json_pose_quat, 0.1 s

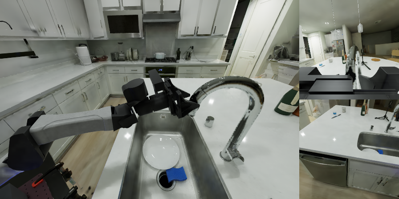R 603 -438 297, 68 -68 26, -68 -72 -11, 62. Camera 248 -511 495, 70 52 -50, 59 -81 -1
{"arm": {"position": [0.603, -0.438, 0.297], "rotation": [0.260, 0.549, -0.267, 0.749], "gripper": 0.062}}

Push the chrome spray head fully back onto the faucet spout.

{"arm": {"position": [0.604, -0.439, 0.275], "rotation": [0.259, 0.572, -0.277, 0.728], "gripper": 0.074}}
